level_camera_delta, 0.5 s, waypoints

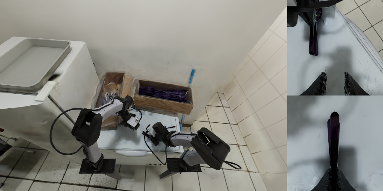R 81 891 306, -42 85 31, 62 2 79, 6. L -45 790 331, 43 84 -34, -61 0 -79, 23. Camera 940, 2 79 62, 100 -3 0

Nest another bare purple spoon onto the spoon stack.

R497500498499496501494 L500500500500500500501
